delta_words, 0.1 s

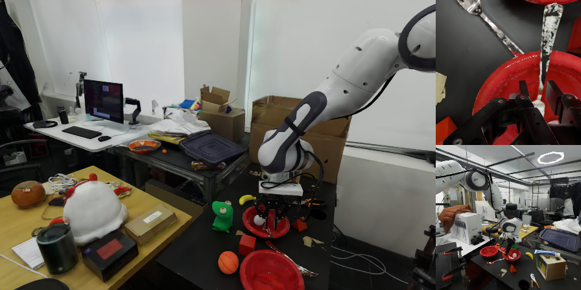R 204 548 605, -1 96 -29, -99 2 12, 27. Camera 610, 1 37 93, 100 -2 0

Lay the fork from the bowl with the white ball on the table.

R left 9 down 16 away 2 tipaway 1 tipleft 1 close 1
